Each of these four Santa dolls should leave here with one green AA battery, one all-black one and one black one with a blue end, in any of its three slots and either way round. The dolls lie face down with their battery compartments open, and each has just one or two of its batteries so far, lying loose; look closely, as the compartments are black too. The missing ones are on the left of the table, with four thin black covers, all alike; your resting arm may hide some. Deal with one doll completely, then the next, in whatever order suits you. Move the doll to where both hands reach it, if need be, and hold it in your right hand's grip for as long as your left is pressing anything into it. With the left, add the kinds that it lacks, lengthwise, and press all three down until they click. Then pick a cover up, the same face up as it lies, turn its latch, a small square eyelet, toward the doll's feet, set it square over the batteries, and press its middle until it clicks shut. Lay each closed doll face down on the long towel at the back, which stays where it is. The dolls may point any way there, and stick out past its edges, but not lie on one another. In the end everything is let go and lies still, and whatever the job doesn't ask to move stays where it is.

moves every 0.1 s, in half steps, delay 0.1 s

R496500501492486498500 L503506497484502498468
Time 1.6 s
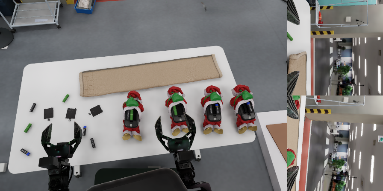C566 R530680315486497599599493514094e557663168 L417695311489501599599500511093e439664167

R491502504484472496500 L508512494468502497468
R495494505483468494500e604500520 L509502490464504498472
R492492506483468492500e619500534 L510504490464504498487e423474478
R488490507486464491500 L511506488464504498500e407480493
R488492507486466491500 L523510489463508500500
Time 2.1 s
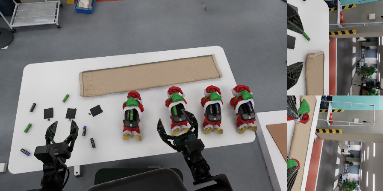C566 R527682315458515590590495543094e575663174 L419700309492534594600499509062e431661165

R491492510486468489500 L517510488463506500500
R488492509486468489500e571502566 L512508493466504498500e448518546
R489492512489466487500e571500576 L512506494466502498500e451528562
R487492511489466485500 L512510494465504502500
R488494516489468485500 L511508496467504501500
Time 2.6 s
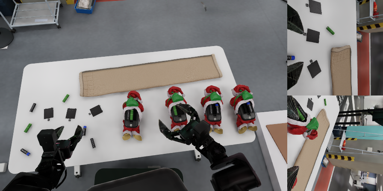C566 R523683316436532570572494569094e591663190 L424707303496566575600500505062e420665176

R484494515489468485500 L511508498467504499500
R484496515490466483500 L508508502467502499500e481534625
R480496514491466484500 L507508506467502501500e429502619
R482496516494468482500 L495522495458502503500e397480618
R478498513492466482500 L494524488451504501500e374456621
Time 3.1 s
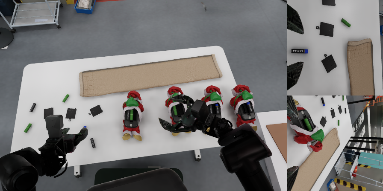C566 R519683317425546547550494586094e601660211 L428710302499581558600499502062e416671197

R478500513494466482500 L491526488444504501500e358432627
R480500516496466481500 L481532483437504504500e359412632
R480502514496466481500 L473528483453500508500e394424595
R480498516497466479500 L471518491475498509500e440448546
R480500516499466479500 L491506496493502504500
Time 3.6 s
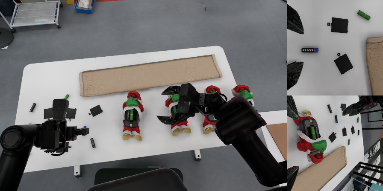C566 R513684319424563517517494598094e604652237 L427715300500596528600500501062e393660218

R480500516501466480500
R478502513501468480500
R478500513503466480500 Le467468501
R478500513503466480500 Le458460503
R480502514505468481500 L494500499
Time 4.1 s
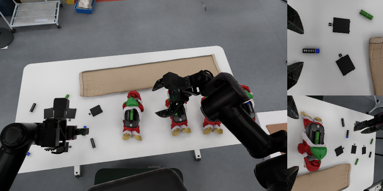C566 R508685322435576495485494599094e598644255 L427715300499596527600501500062e388655220

R479502512506466481500 L504502499
R481504512506466481500 Le470466503
R480504514506466481500 Le462458504
R480504514508466481500 L494500501
R480504514510468482500
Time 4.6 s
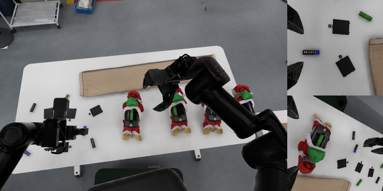C566 R503686324452586482454493588094e587637268 L427715300499596527600501500062e384650221

R481506512510468482500
R481506512512466484500e462460539 Le474468504
R481506512512466484500e463456537 Le474466504
R487504513514466483500
R483506512516466485500
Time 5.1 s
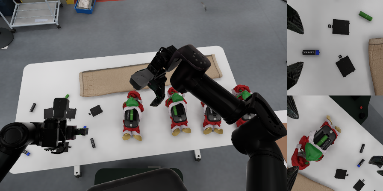C566 R499687326469593480431493572094e578630277 L427715300499596527600501500062e381647221

R483506512515468487500
R485508511515468487500 Le485478503
R485508511517466488500e469462519 Le483476502
R485508511517466490500e473460518
R489506512519466490500
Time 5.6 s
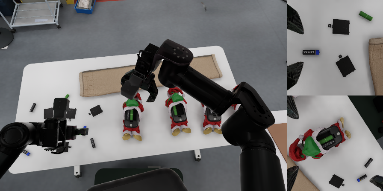C566 R494689329484598487412492546094e569624281 L427715300500596527600501500062e380644222

R489508512519466490500
R488510509518466492500
R488510509518468494500 Le489482502
R495506505511482496500 Le487482501
R495506505511482498500e501484504
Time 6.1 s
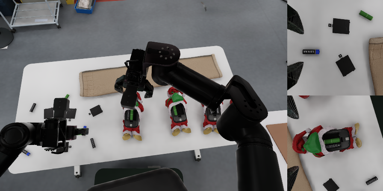C566 R491691331493600500402493518094e564620284 L427715300500596527600500500062e379643222

R492508506516472500500e503482505
R499506504513478497500
R500508502513480499500
R499512506518472500500
R500508500511480498500
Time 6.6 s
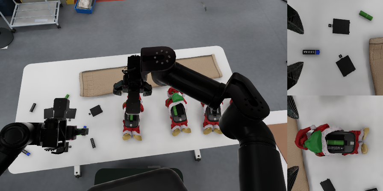C566 R489694333491599513401492494094e565618284 L427715300500596527600500500062e378642223

R501502496502494499500 Le494488501
Le494490501
hold
hold
hold
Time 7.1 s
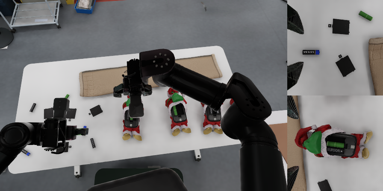C566 R489694333492599513401493491094e565618284 L427715300500596527600500500062e378642223

R504524509494506501500 L508518508500500498468
R506548518489514502500 L517534516500500498468
R505568515487516501500 L518542512498500500475
R502574511489516502500 L514542509500500500491
R501556506492510500500 L507530506
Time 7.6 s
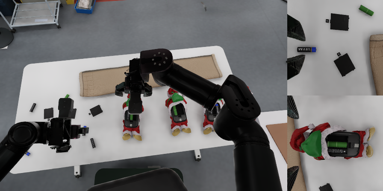C566 R490705336491599507400491501094e560621284 L430722303500596528600501499030e381645224

R501548504496504499500 L506526501
R497548503 L501528502
R500536498 L502520499
R500526498 L500516498
R497526503 L502518499
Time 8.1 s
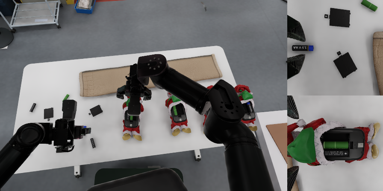C566 R490714337491599506400491503094e554625283 L430727304500596528600500499030e383648225

R498530500 L503518497
R499526498 L502516499
R499514498498500500465 L500510500498500500470
R499504498498500500465 L500504498498500500470
R498500500500500500470 L500500500500500500479
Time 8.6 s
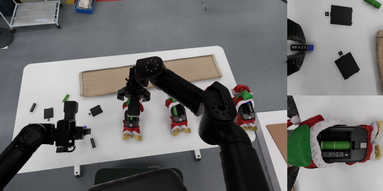C566 R490719337492599506400491503083e551626282 L431730303500596528600500499017e384649225

R498500500500500500485 L500500500500500500487
L500492500500500500487
L500486500500500500487
L498484501
L497484503
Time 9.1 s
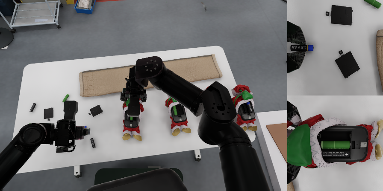C566 R489719337492599505400491504060e551626282 L431728303500596527600500499013e384649225

L497482503
L497482503
L497488503
L498494501
hold
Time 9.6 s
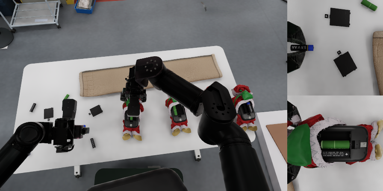C566 R489719337492599505400491503060e550626282 L431726303500596527600500499013e383648225

hold
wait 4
R500500500500500500460
R500500500500500500460
R500500500500500500460
R500500498500500500460
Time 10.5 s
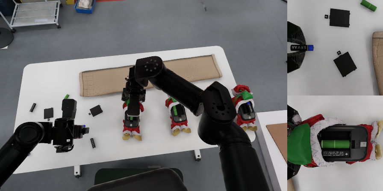C566 R489719337492599506400491504048e551626282 L431725303500596527600500499013e383647225

R505484497500506500460
R507468497500512500460
R513464497500522502460
R515464495499532504490
R519478490500534502490
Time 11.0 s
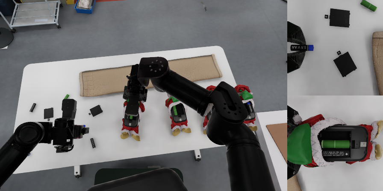C566 R493713337493600506402492520047e559627282 L431725303500596527600500499013e383647225

R515486487500534502490
R514492483500534502490
R518494484500536502490
R517496481501534502490
R517496481501534502490
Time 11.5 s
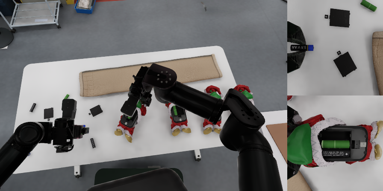C566 R499712333495600508414492550047e570631278 L431725303500596527600500499013e383647225

R515496479500534502490
R515496481500536502490
R513496478500536502490
R512496476501534502490
R510496476501534502490
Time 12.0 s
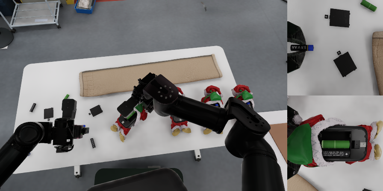C566 R503712328498600509435492575047e574637275 L431725303500596527600500499013e383647225

R510496476500536502490
R508496475500536502490
R506494475501534502490
R502496472501534502490
R503498470500534500490
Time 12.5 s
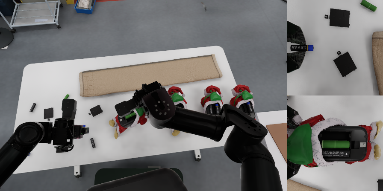C566 R507712321500600510463491593047e574641272 L431725303500596527600500499013e383647225

R499500467500534500490
R499500469500534502490e482496508
R499508471500534502490e480496508
R499508479502532500490
R495506487502520500490
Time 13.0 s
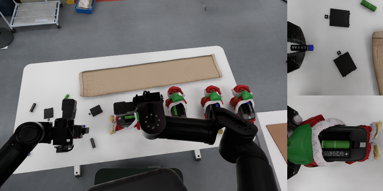C566 R507713314502600508491492599047e570642273 L431725303500596527600500499013e383647225

R498510489502512500490
R499512494502510500490
R499514494500510500490
R499510498502508500490
R500508500
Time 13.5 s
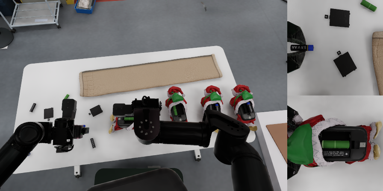C566 R507717311503600508503492600047e567645272 L431725303500596527600500499013e383647225

R498510500500504500490
R498512501
R500506502
R498502501
hold
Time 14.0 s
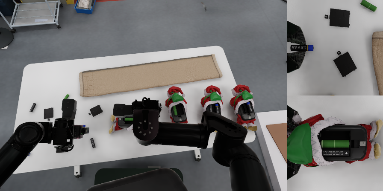C566 R507719311504600508505492600047e566646271 L431725303500596527600500499013e382647225

hold
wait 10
R498500501501500502518 L502492500507516497490
R498500501501500502518 L502484500515530497490
R498498501502500500516 L500478498517534498490
R500496502500500500508 L505476495515534497490
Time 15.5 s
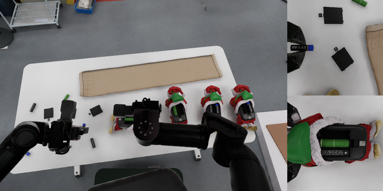C566 R507719311503600508505492600062e568648269 L431722304508593535598499482013e379642223

R498498501499496514500 L507472497513534497490
R498500500498494528500 L511472496511536496490
R503504497494496534500 L515470499512536494490
R499502494494496534500 L518468500512536494490
R501500496494496534500 L524470502510536494490
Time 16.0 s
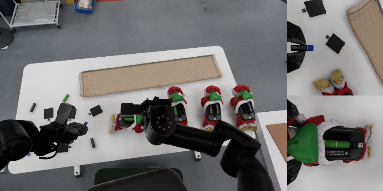C566 R506719311482598506500494600064e577653260 L435714305525588541587498451013e373632220

R501500496494496534500 L528472502506536493490
R502500499494496534500 L530474505505536495490
R504500499494496534500 L531474509505536497490
R506502501496498534500 L537476507501538496490
R506502501495498532500 L537478509501538496490
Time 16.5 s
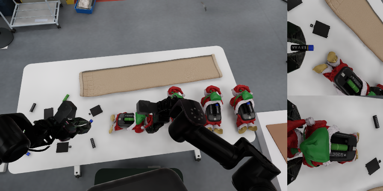C566 R504719310452588500495498600064e587659247 L443707306542585533566497425013e372628224

R506504499495496532500 L539482511500538498490
R506504501495496532500 L539484509498536501490
R508504500496498518460 L543486510495536503490
R510504502499502504460 L542486512497538503490
R502500500500500500460 L542490512497538505490
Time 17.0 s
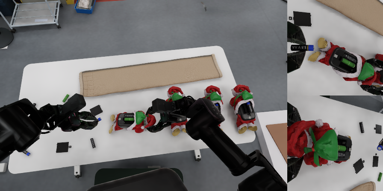C566 R505719310436577495492500600053e591660241 L451703308549585517540496408013e375630232

R500500502500500500460 L539494511497534505490
R500500502500500500460 L527496508499522504490
R500500500500500500460 L519500506499520506490
L519502505497522505490
L521500505497520503490
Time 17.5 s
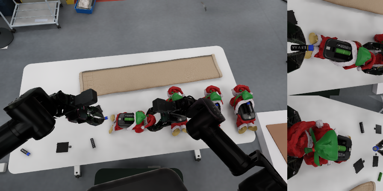C566 R505719310436577495492500600047e591660241 L459702310547588502513495401013e380632243

L512502503499512504490
L512504503499514504490
L514504501499518506490
L516504504499520506490
L516504502499518506490
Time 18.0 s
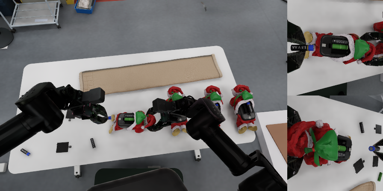C566 R505719310436577495492500600047e591660241 L462702311543590495498495400013e384632249

L508504502499510504490
L504502501
Le503510497
Le503510497
L503504497
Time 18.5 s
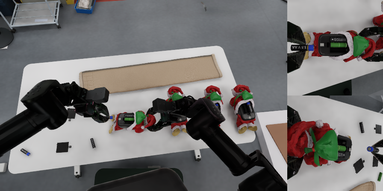C566 R505719310436577495492500600047e591660241 L463702311541591493494495400013e386632251

L501504496
hold
hold
hold
hold
hold
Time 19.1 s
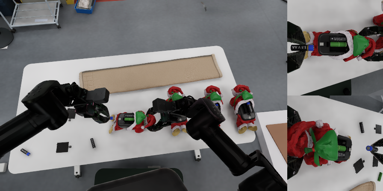C566 R505719310436577495492500600047e591660241 L463703311541591492494494400013e387633252

L521494499
L542490495
L565488493
L572492492
L553494494
L544502496
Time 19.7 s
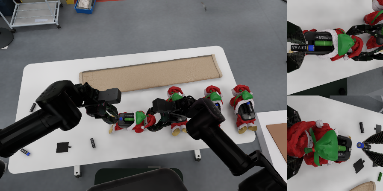C566 R505719310436577495492500600047e591660241 L475701309541591492494494400013e392636257

L548510497
L547514492
L536516496
L521518499
L517518496
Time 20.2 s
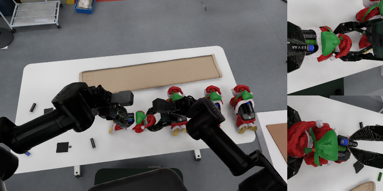C566 R505719310436577495492500600047e591660241 L485704309541591492494494400013e399639260

L511514498
L509512498
L504508499498500500514
L500504498498500500507
L500500500500500500505
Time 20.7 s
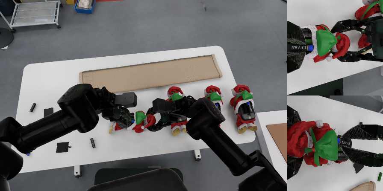C566 R505719310436577495492500600047e591660241 L487707308541591492494494400020e401641261

hold
hold
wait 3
L498492500
L496482501
L498488510500500508480
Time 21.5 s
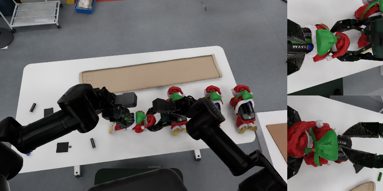C566 R505719310436577495492500600047e591660241 L487705308541591492494494400020e402640262

L498498518501500515480
L504502517501502515487
L500504516501502515500
L500504516501502515500
L501504515501502515500
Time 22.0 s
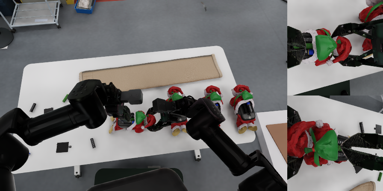C566 R505719310436577495492500600047e591660241 L487706312530595492494493400000e407637268

L501502513502500511500
L500500508
hold
hold
hold
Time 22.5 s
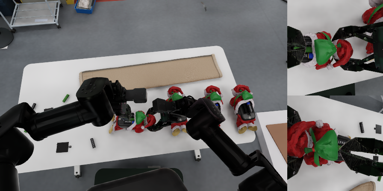C566 R505719310436577495492500600047e591660241 L487706313525596492494494400000e410635270

hold
L501510494
L503520488
L503524488
L504522491
L504522491
L504522491
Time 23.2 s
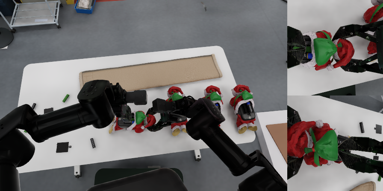C566 R505719310436577495492500600047e591660241 L488709313525597493495494400000e410636270

L499494494
L495466495
L498474510
L500494535
L502514519
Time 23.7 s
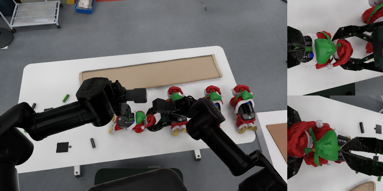C566 R505719310436577495492500600047e591660241 L488706315525596492494494400000e410635271

L502520499
L504524491
L504522493
L503518497
L503522497
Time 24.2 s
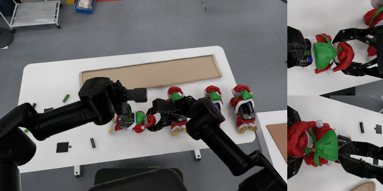C566 R505719310436577495492500600047e591660241 L488709315525596492494494400000e411636271

L498494500
L496466501
L494472474
L495486458
L497502452
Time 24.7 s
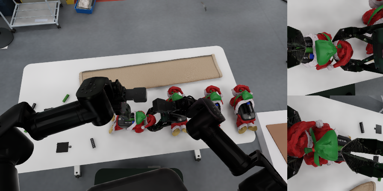C566 R505719310436577495492500600047e591660241 L487705311525597493494494400000e410635270

L503512480
L503520505
L502516509
L502516500
L502520499
